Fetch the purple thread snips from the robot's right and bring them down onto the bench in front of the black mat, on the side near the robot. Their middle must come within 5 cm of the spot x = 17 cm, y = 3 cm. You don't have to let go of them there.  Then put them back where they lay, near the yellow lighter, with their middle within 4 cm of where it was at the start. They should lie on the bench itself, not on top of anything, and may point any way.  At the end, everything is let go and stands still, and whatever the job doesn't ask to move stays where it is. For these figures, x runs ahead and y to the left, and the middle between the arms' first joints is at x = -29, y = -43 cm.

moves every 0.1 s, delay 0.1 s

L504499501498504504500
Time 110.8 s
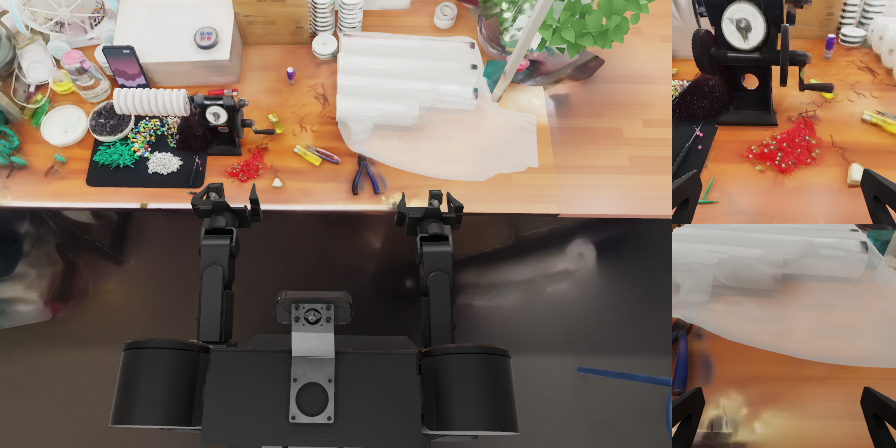C571 R551769362500537593600498501099e562764242 L440764365502534594600497499099e427765245

L508497503497508507500
L512494505497513511491
L513489508497514512491
L516487510497515513491
L519488510497515513500
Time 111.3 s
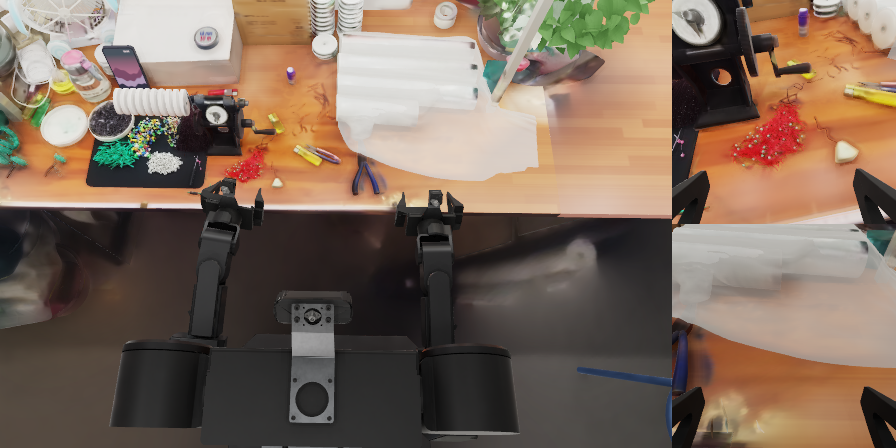C571 R551769362500537593600498501099e562764242 L445766366512544589598511481089e419763250

L520489511497515512492
L520490512497515512495
L519492513496514512493
L518495513495514512500
L519498514495515512492
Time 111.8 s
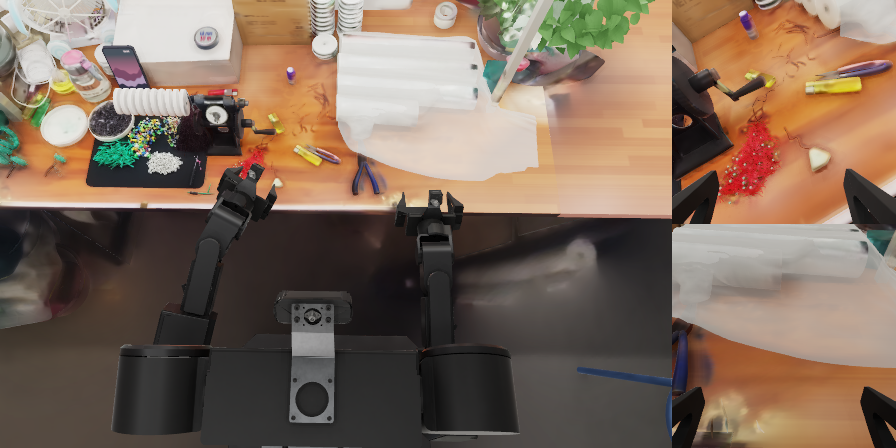C571 R551769362500537593600498501099e562764242 L456762370524555580585529455076e411759265

L517499514495515513495
L517499514495514512493
L517500514495514512495
L517502514494514512492
L515502515494514513495
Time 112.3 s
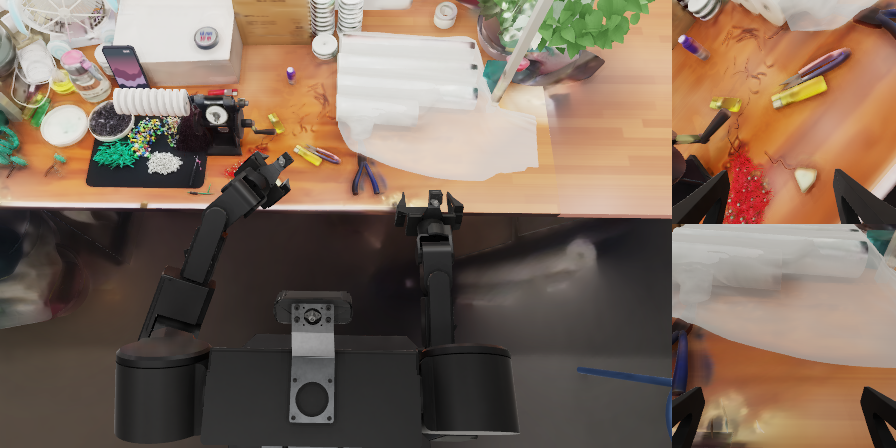C571 R551769362500537593600498501099e562764242 L467761375530568567561540432063e408753283

L515502516494514513493
L515503515494514512500
L516504515494513512493
L519504514493513512495
L523504515493514511492
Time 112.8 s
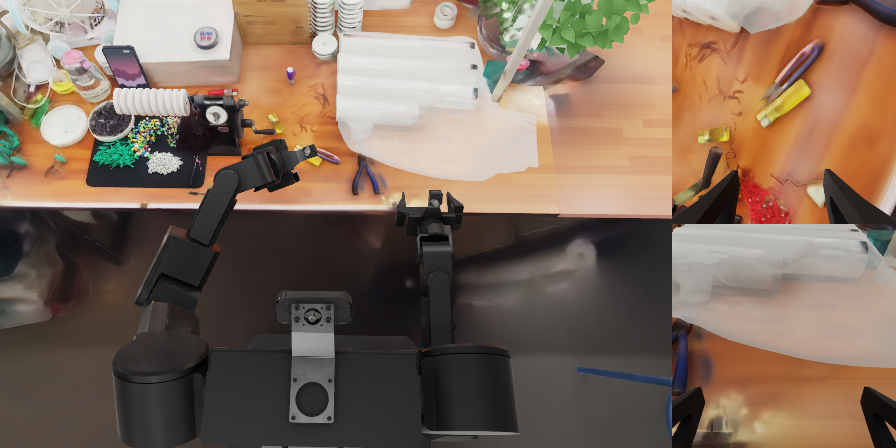C571 R551769362500537593600498501099e562764242 L473763381526582551532543416051e410743302

L527503515494515510495
L525505513493515510493
L523506513493514511500
L523507514493514512500
L525507513493514512500
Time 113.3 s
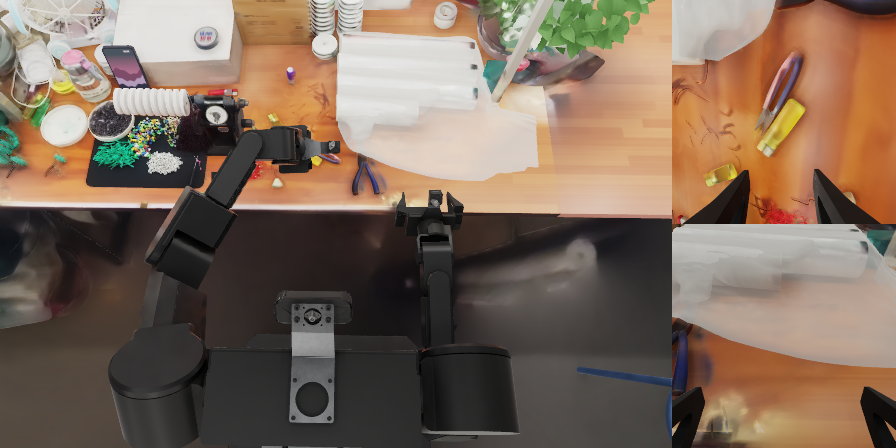C571 R551769362500537593600498501099e562764242 L482766387519591536499537407039e418730319

L523509513493514512500
L521510512493514512500
L517511510492513512500
L516511508493513512500
L512510505494512512500
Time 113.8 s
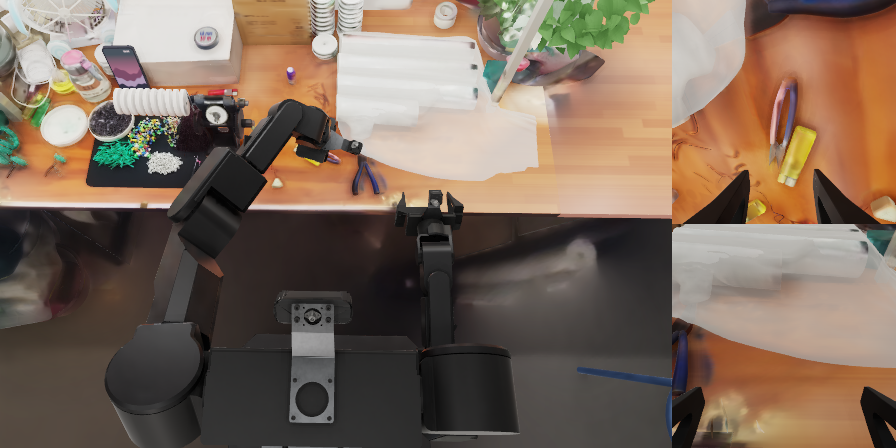C571 R551769362500537593600498501099e562764242 L491770392507597523468524408039e433714333

L509509503494510511500
L506509502497505506500e528473510
L504507501499501503500
L498508501
L502507501
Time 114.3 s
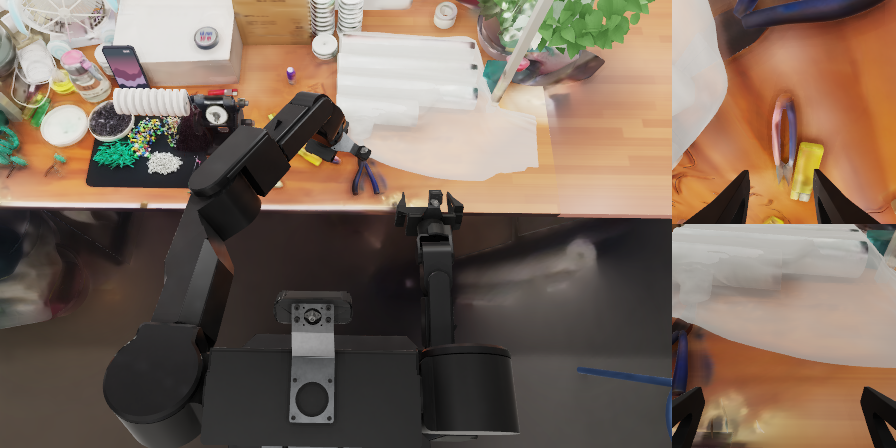C571 R551769362500537593600498501099e562764242 L493775393498599517455514412039e446702339

L507506500
L508505499
L507503498
L506501498
L507500498
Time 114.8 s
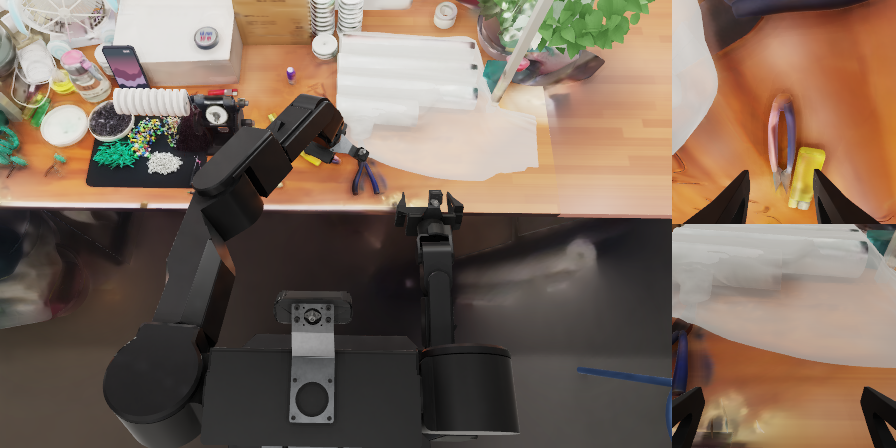C571 R551769362500537593600498501099e562764242 L493778394497598517456514411039e448702339

L507500499
L507500499
L507500498
L506499498
L503499499
L502499500
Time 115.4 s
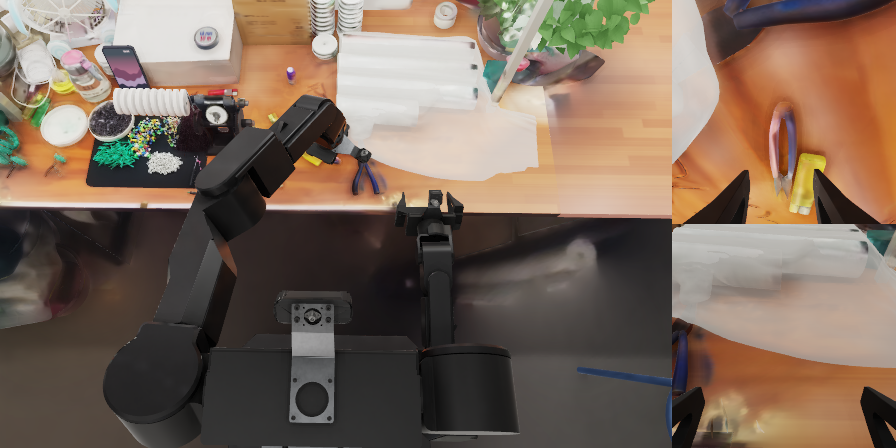C571 R551769362500537593600498501099e562764242 L494779394497599517455514412039e449701339

hold
L502504501
L501508502
L499511502
L497511502
L496508501
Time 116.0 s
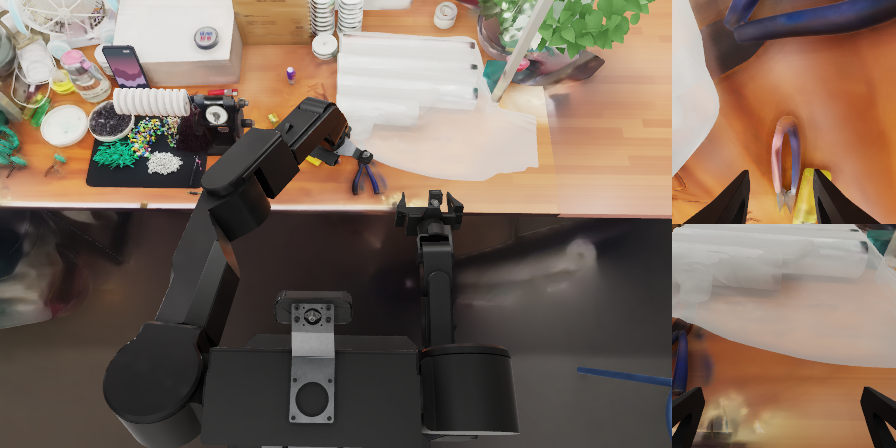C571 R551769362500537593600498501099e562764242 L496782394499599517455514412039e452701339

L497508500
L498509500
L498509499
L498509500
L497510500
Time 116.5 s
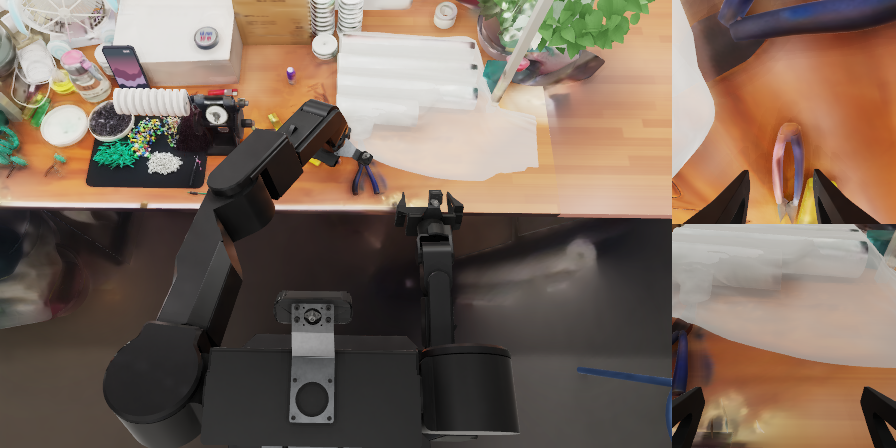C571 R551769362500537593600498501099e562764242 L495784395499598517455515412039e454701338

L497509498
L497507498
L497506498
L498505497
L499505497
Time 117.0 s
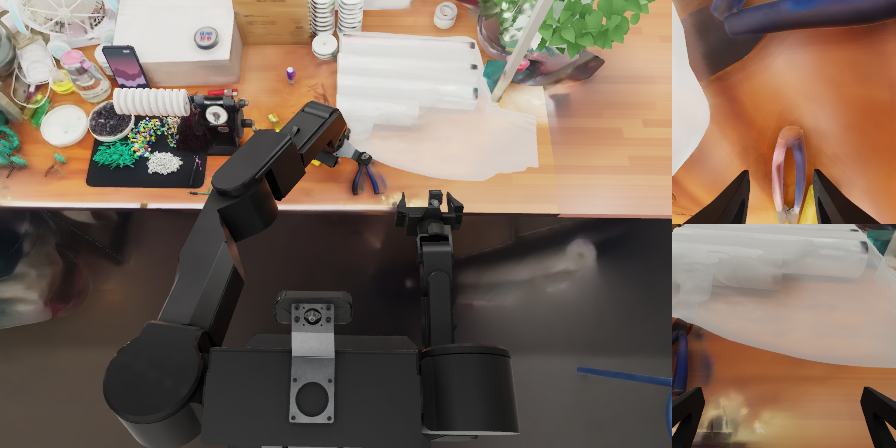C571 R551769362500537593600498501099e562764242 L495786395498598518455515412039e456701338

L500505497
L500504497
L499503498
L499502499
hold
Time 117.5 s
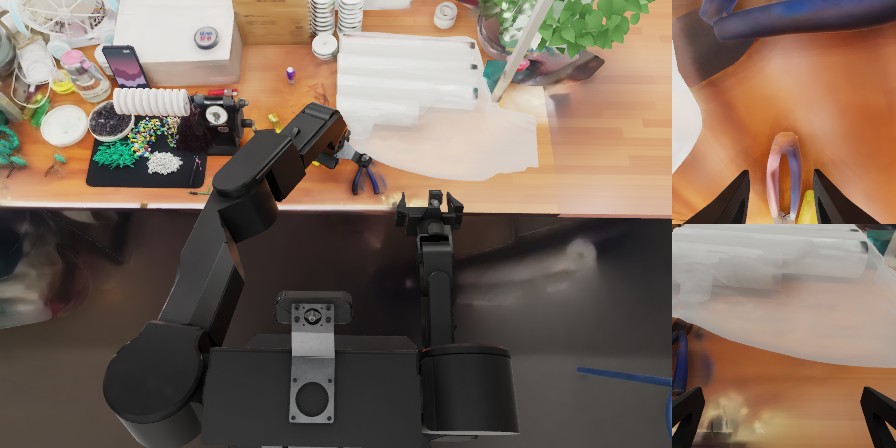C571 R551769362500537593600498501099e562764242 L495787395498599517455514412039e456702338

hold
L499502500500499500493
L500504500500499500493
L500504499499499500493
L500502500
L500503500
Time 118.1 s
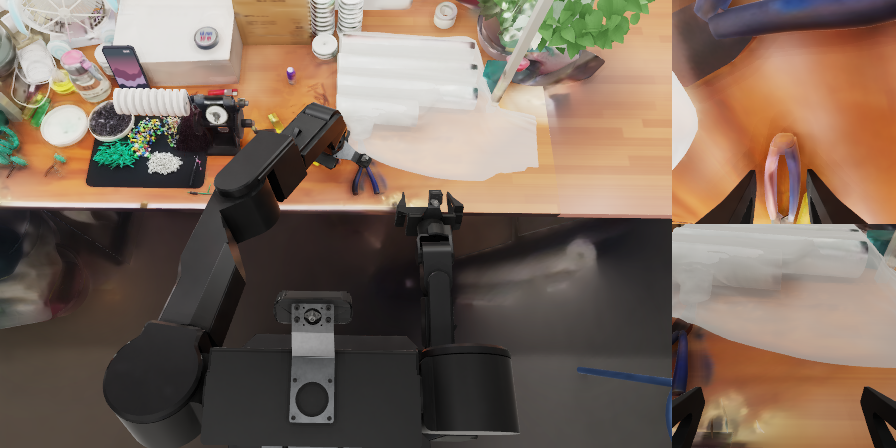C571 R551769362500537593600498501099e562764242 L495787394497599516456514411030e457701338

L500502500
L500502500
L501502500
L501502500501500499483
L501502500501500499483
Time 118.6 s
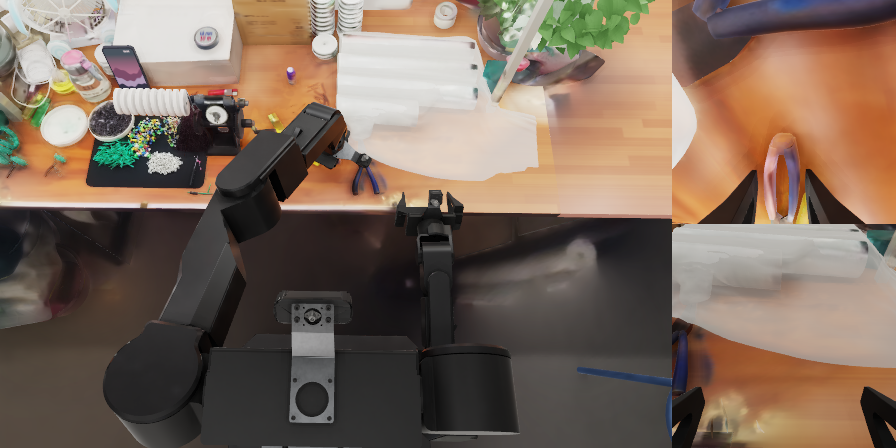C571 R551769362500537593600498501099e562764242 L494787395497599516456513411025e458701338

L500503499500500499492
L499502498499500499495
L499502498499500499495
L499502499500500499495
L499496500500500500505
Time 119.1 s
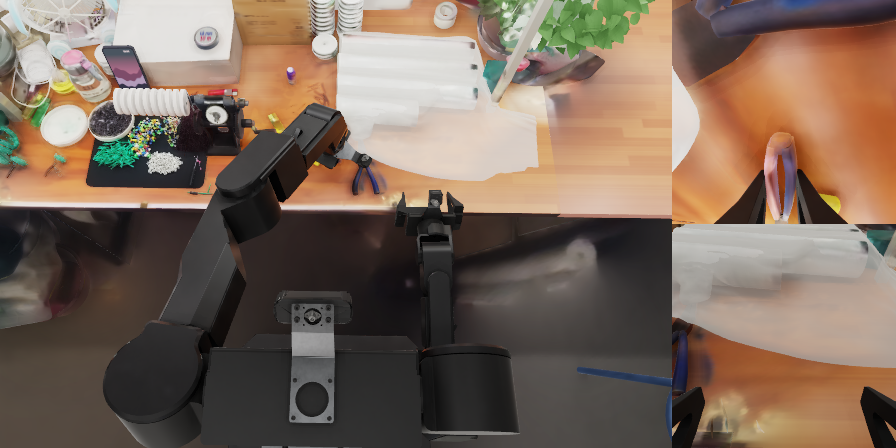C571 R551769362500537593600498501099e562764242 L495787395497598518455514412018e457701338

L499490501
L499479500
L496470500
L496477504502499497500
L498489505501500497500
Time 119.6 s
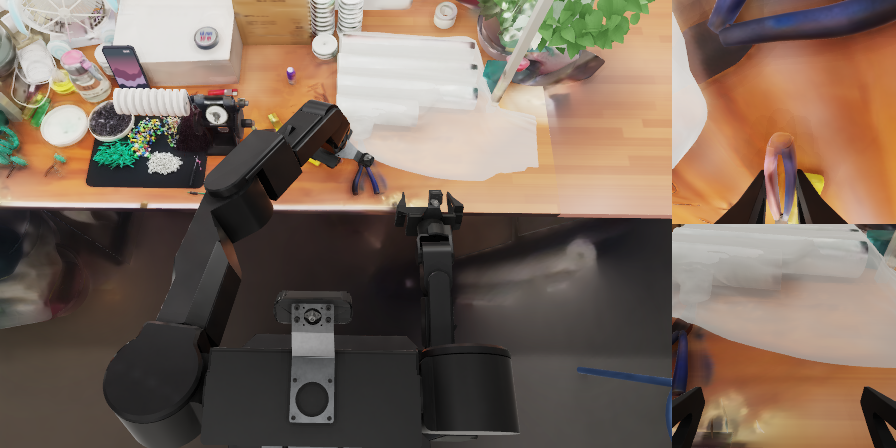C571 R551769362500537593600498501099e562764242 L495781393496599516456513411018e452702338

L499496502
L498496503
L498495503
L498496503
L498496503
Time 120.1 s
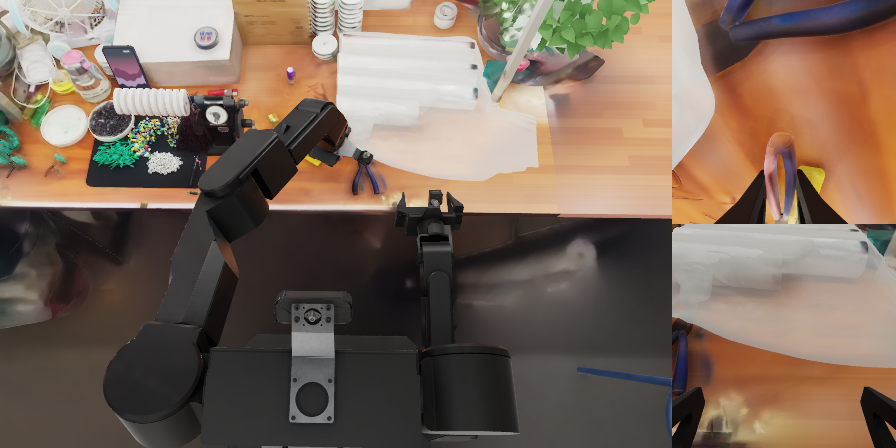C571 R551769362500537593600498501099e562764242 L495780393498599516456514411018e450702338

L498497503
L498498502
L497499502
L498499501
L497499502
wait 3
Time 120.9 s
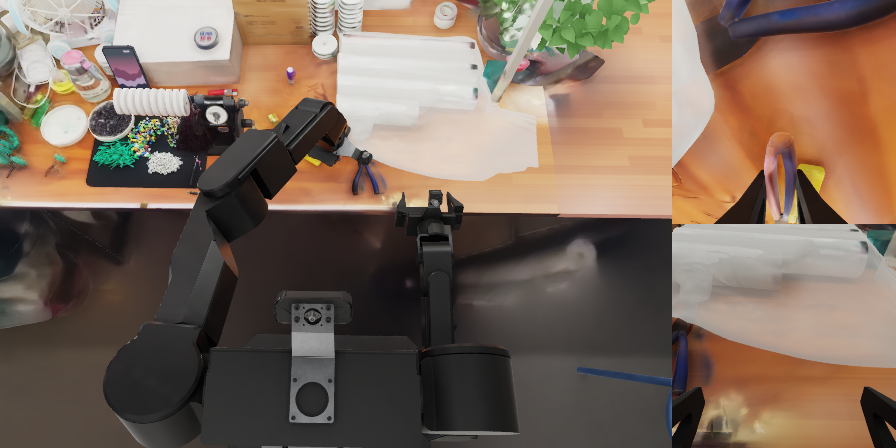C571 R551769362500537593600498501099e562764242 L495780393498599516456514411018e448703338

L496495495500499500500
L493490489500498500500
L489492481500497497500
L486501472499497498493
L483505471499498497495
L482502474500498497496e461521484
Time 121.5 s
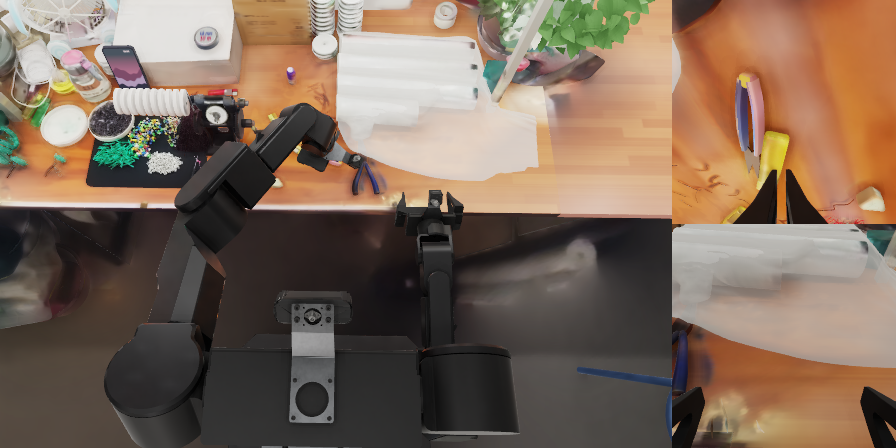C571 R551769362500537593600498501099e562764242 L487776386494598517461513409002e435712334

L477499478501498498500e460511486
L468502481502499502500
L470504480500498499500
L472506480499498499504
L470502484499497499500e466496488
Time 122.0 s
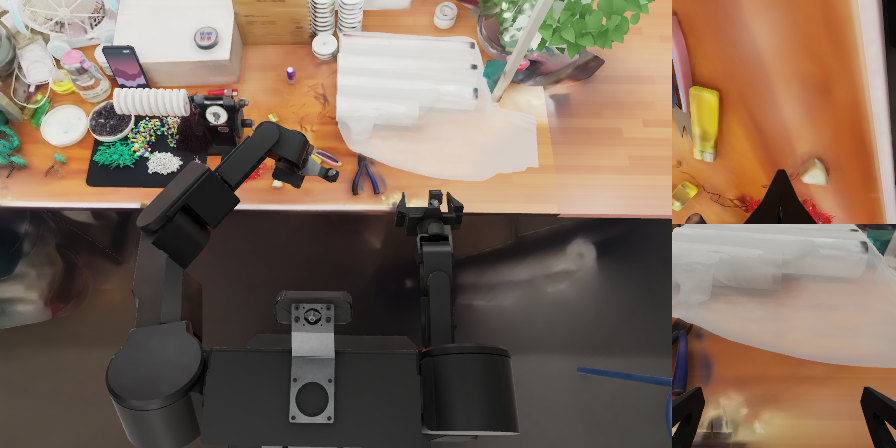C571 R551769362500537593600498501099e562764242 L473776377495598517466514407000e416718327

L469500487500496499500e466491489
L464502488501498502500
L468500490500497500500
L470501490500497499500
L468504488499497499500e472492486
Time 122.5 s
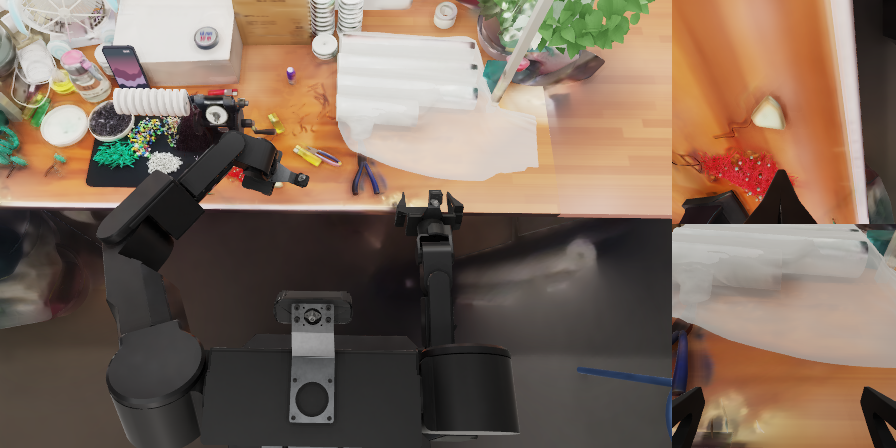C571 R551769362500537593600498501099e562764242 L456776373493598517473514405000e401715321

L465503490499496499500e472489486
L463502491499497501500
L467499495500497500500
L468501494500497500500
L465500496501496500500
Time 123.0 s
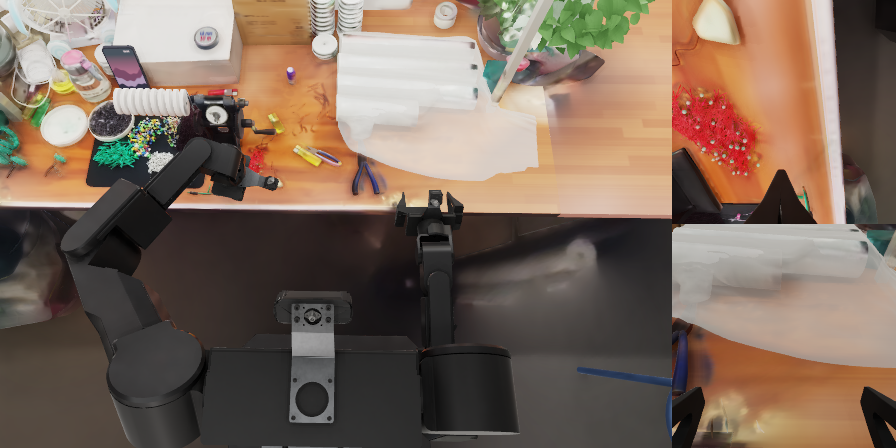C571 R551769362500537593600498501099e562764242 L438776370494599516480514403000e388711314

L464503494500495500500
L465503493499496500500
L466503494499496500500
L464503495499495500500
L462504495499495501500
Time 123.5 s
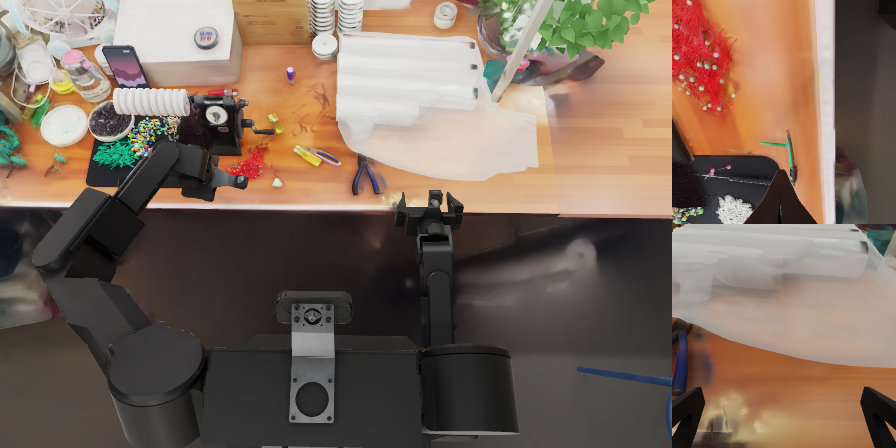C571 R551769362500537593600498501099e562764242 L422775369493598516485515402000e379708307

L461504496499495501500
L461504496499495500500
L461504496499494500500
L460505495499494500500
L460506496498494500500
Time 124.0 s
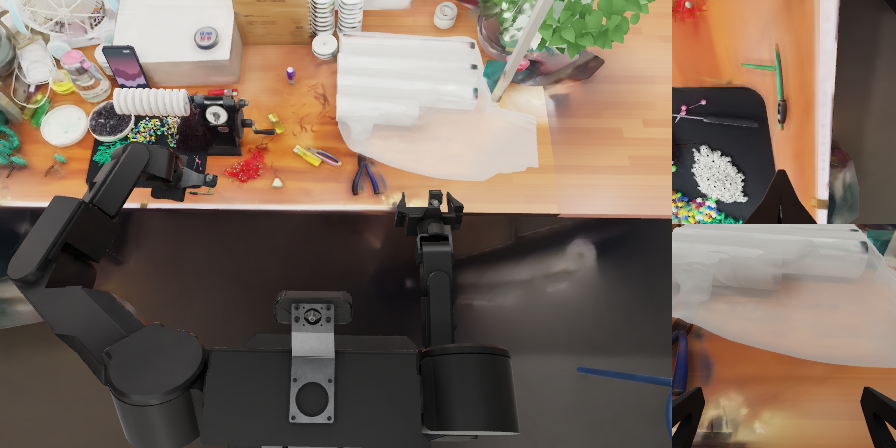C571 R551769362500537593600498501099e562764242 L404775369492598517491516402000e373704302

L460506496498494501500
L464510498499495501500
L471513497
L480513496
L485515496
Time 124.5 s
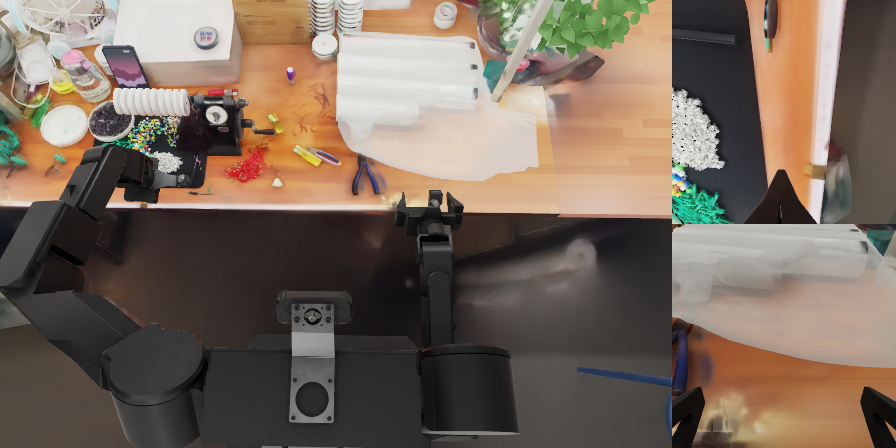C571 R551769362500537593600498501099e562764242 L389778368492598515496515401000e370701299

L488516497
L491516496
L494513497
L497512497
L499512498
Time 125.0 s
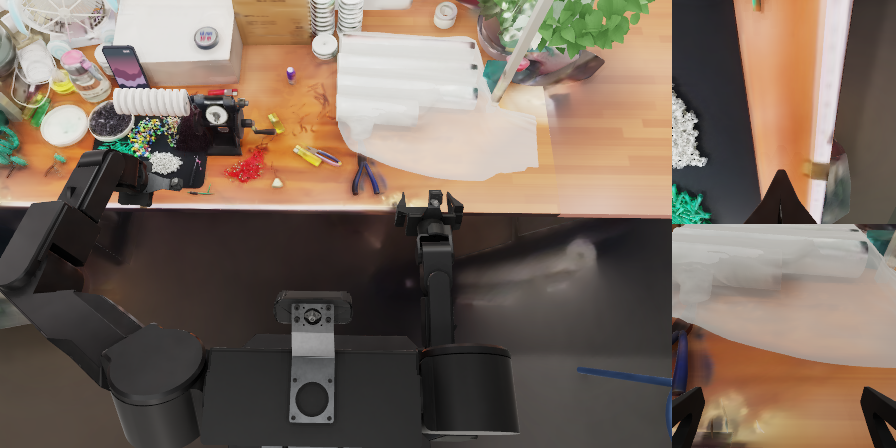C571 R551769362500537593600498501099e562764242 L384783368491598515497515401000e370701299

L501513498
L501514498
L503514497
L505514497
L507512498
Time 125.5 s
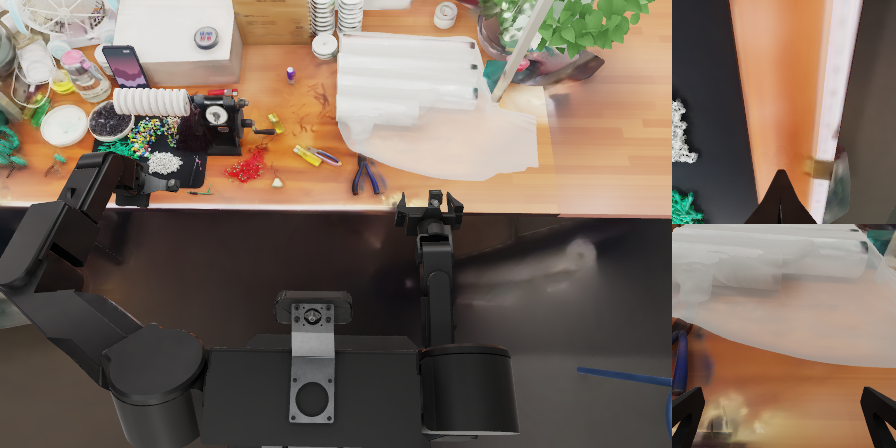C571 R551769362500537593600498501099e562764242 L381785368490598516498516401000e370701299

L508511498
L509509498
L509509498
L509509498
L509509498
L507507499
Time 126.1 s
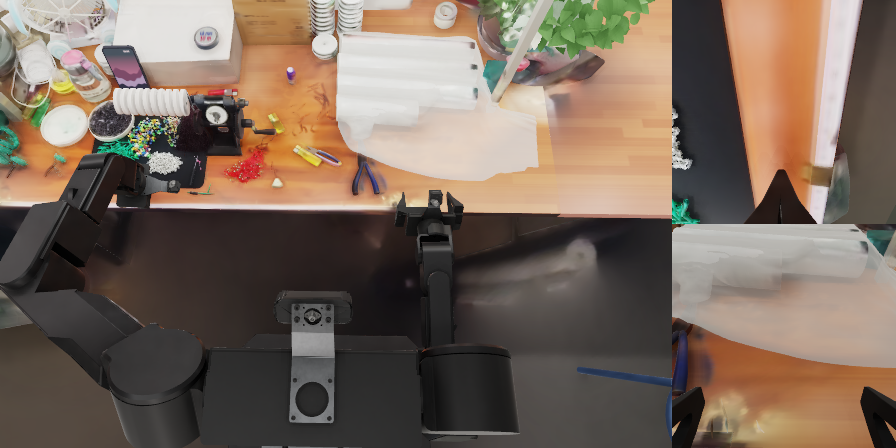C571 R551769362500537593600498501099e562764242 L382786368490598515498515401000e371702299

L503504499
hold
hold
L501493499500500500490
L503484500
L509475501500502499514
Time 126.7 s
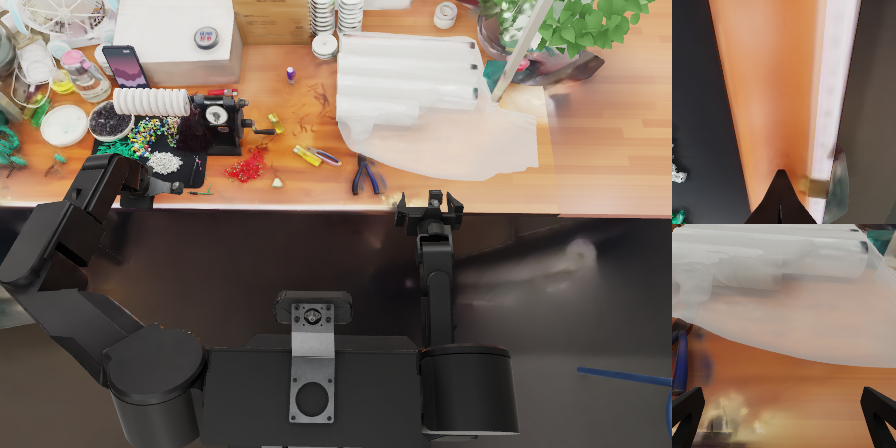C571 R551769362500537593600498501099e562764242 L383787367490599513497513401000e371703300

L512468504502503499507
L517467506503504500509
L521469506503504500500
L529480506502504499510
L533488506502505499507
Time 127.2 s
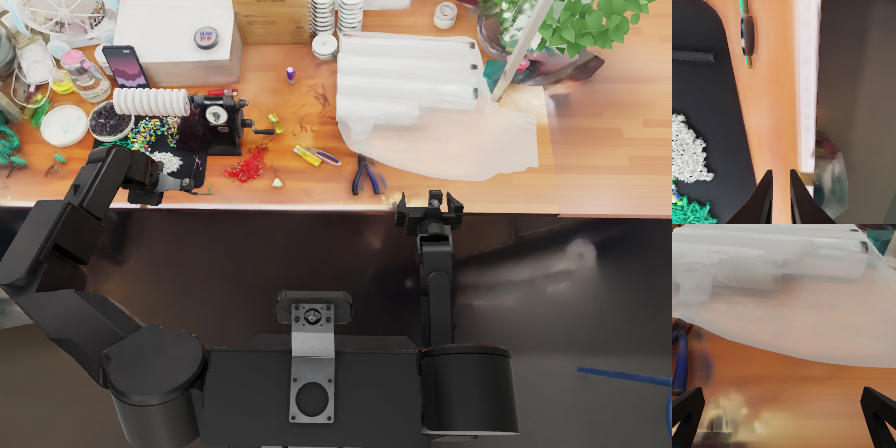C571 R551769362500537593600498501099e562764242 L392778366490599512493511401012e371702300

L540492506502506499510e508500512
L545494507502507498507e510500514
L541494505501508500510
L541495504501506499507
L541495505501506499509
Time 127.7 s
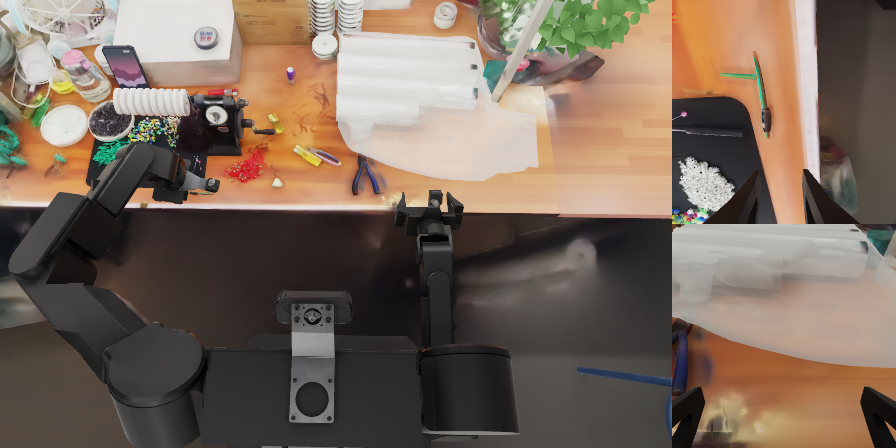C571 R551769362500537593600498501099e562764242 L407777366491599512487511401026e374703304

L541494505501506499506
L541494506501506499500
L541494506501507499500
L541494506501506499500
L541494506501506498500
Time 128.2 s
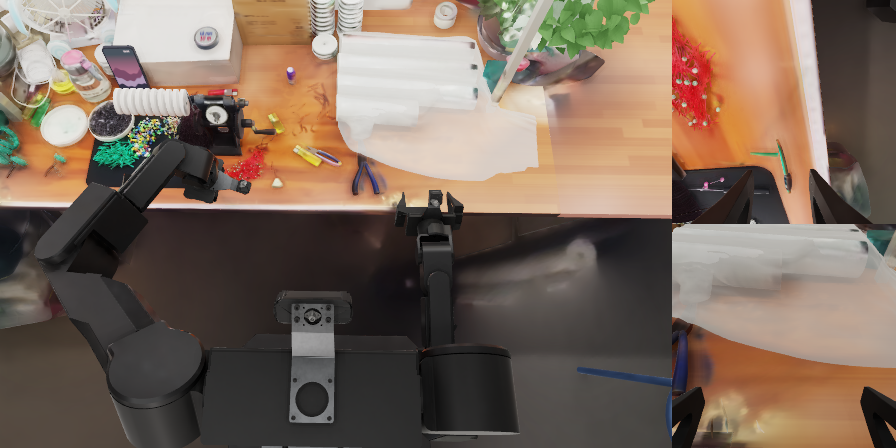C571 R551769362500537593600498501099e562764242 L426777367491599512479510403034e383707311

L540494506501506499500
L539494506501506500500
L539494507501506499500
L538494508500505499500
L536495509500504499500
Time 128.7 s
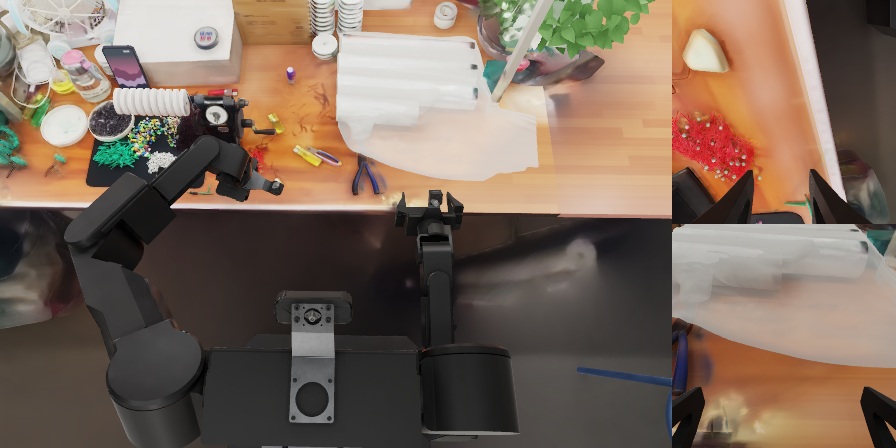C571 R551769362500537593600498501099e562764242 L445777369494599512469510405034e393710319

L535496510501504500500
L534496510501504500500
L535496511500505500500
L534495513500504500500
L534495514500504500500
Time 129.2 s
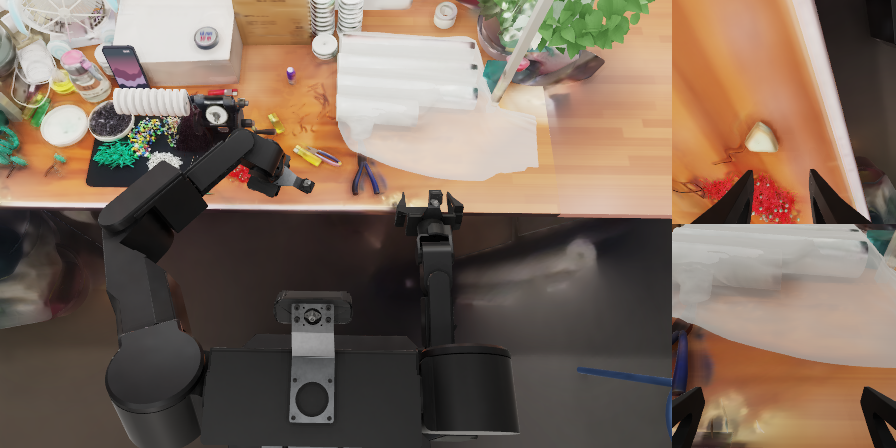C571 R551769362500537593600498501099e562764242 L463777372495599512463509408034e406711327

L532496514500504501500e532489518
L532496515500504501500
L530495519501504501500
L530496520501503500500
L528497521500503500500
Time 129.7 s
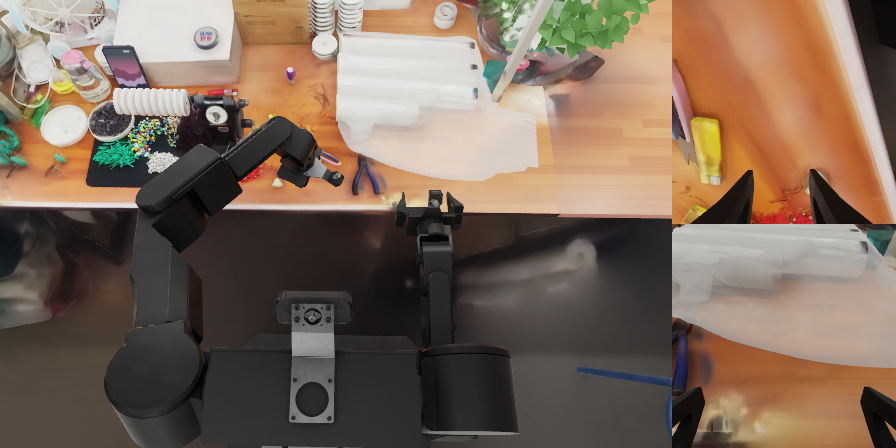C571 R551769362500537593600498501099e562764242 L480776378496599512455509411034e423707334

L526496523500503501500
L514495517
L511496517
L509500518e528479508
L509498518e530478507
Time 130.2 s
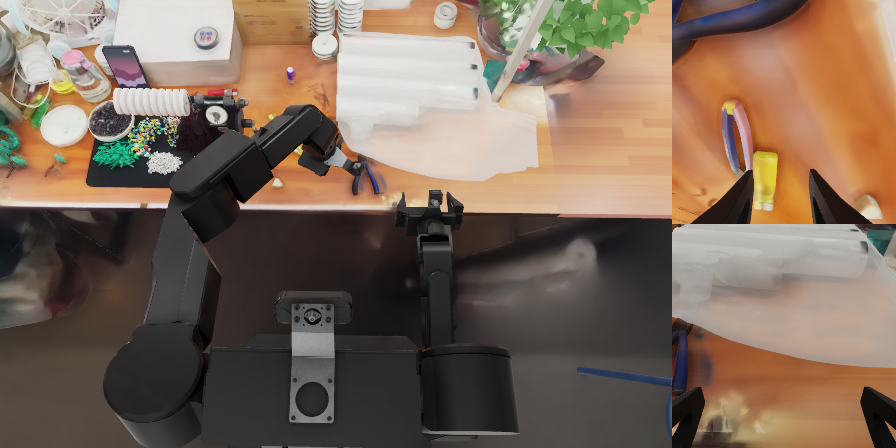C571 R551769362500537593600498501099e562764242 L490778385497599511451508413034e439702338

L509496517
L504501514
L500503512
L500500511
L500499510
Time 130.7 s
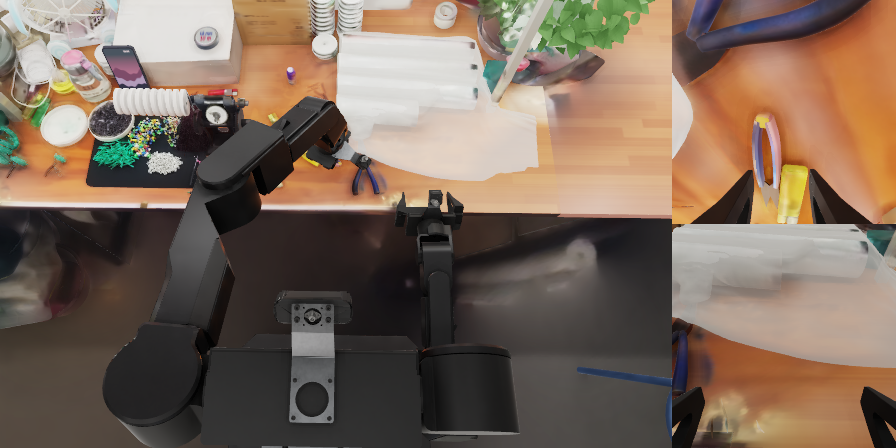C571 R551769362500537593600498501099e562764242 L494780390496599511451508413034e451697340

L500500508
L500501507
L500499506
L500498504
L500499504
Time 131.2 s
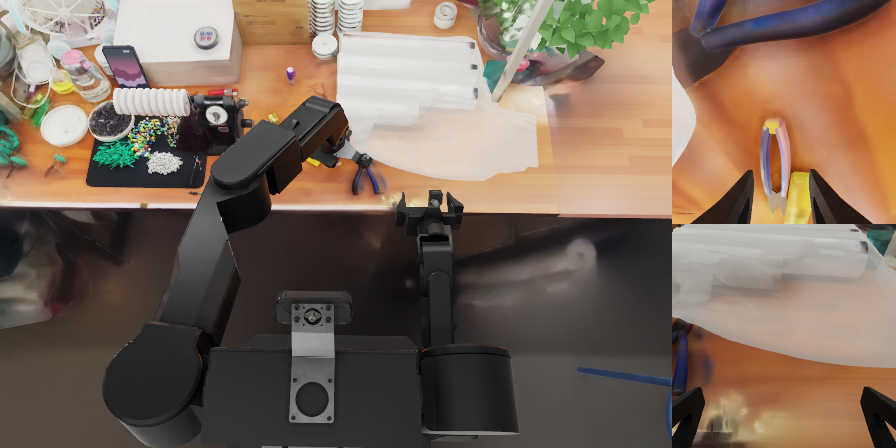C571 R551769362500537593600498501099e562764242 L495782391496599511452508413034e457696339

L499499504
L500498503
L501497502
L501497502
L502497502
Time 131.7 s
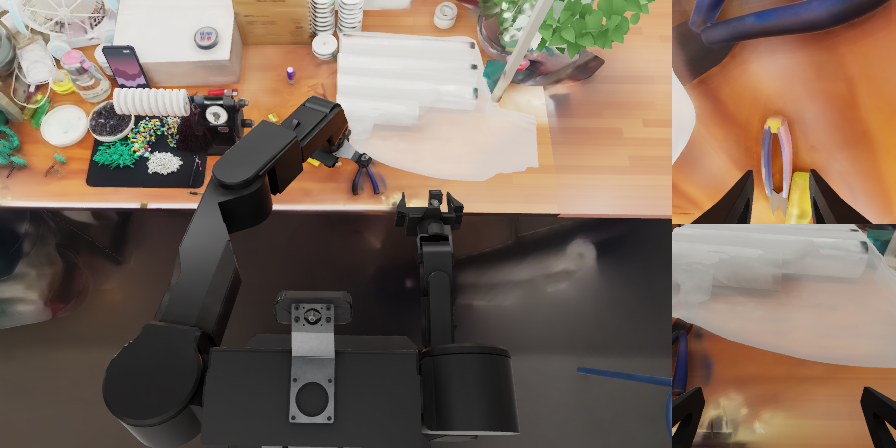C571 R551769362500537593600498501099e562764242 L494783392496599511452508413034e458696339

L502497502
L501497502
L500497502
L500497502
L500498501
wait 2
